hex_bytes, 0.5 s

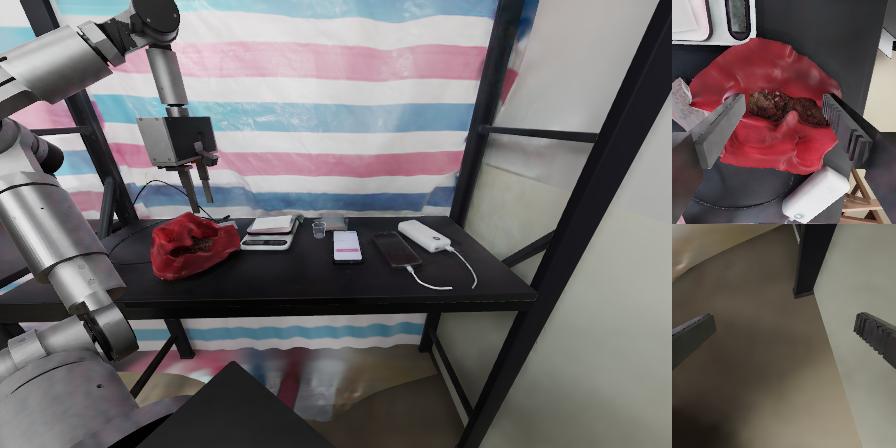R 340 702 192, 14 82 56, 97 -1 -23, 92. L -297 173 480, 1 100 0, 1 0 -100, 53. Base. Head 33 26. Camera 327, 0 43 90, 100 0 0

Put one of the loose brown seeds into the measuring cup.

80080080080080080000080080080080080080070E8A47E07C3800800
